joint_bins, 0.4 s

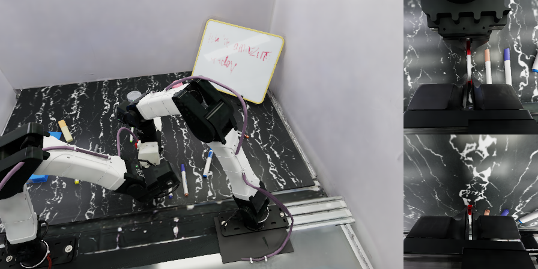R joints 47 120 86 -55 4 50, 253 -20 14, 8 -3 -100, -5 -100 3, 10. L joints -78 106 58 -25 -47 -66, 170 -17 19, 76 -5 -65, -6 -100 0, 8. Camera -304 -102 765, 66 -10 -75, -15 -99 0

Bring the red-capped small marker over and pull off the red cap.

127 123 132 120 126 128 0 128 120 133 118 128 128 0
